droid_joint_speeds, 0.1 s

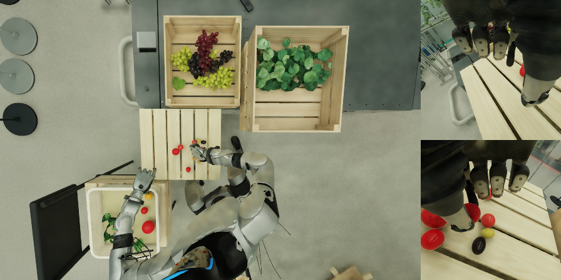R joints -27 -30 69 18 -89 2 -2, 175 -57 171, -5 -9 -99, 44 89 -10, 24, tips -21 73 140, -22 114 144, -20 81 88, -31 82 80, -48 89 77. L joints -17 72 -40 1 68 -21 13, 212 190 260, -6 5 -100, 60 -80 -8, 53, tips 3 60 144, 2 129 144, 11 84 89, 24 88 82, 39 94 78. Camera 252 -172 987, -8 6 -99, -56 -83 0

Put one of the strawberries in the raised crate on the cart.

[0.00, 0.00, 0.01, 0.00, 0.01, 0.00, 0.00, 1.00, 0.000, 0.000, 0.000, 0.000, 0.000, 0.000, 0.000, 0.000, 0.000, 0.000, 0.000, 0.000, 0.000, 0.000, 0.000, 0.00, 0.00, 0.00, 0.00, 0.00, 0.00, 0.00, 0.34, 0.000, 0.000, 0.000, 0.000, 0.000, 0.000, 0.000, 0.000, 0.000, 0.000, 0.000, 0.000, 0.000, 0.000, 0.000]
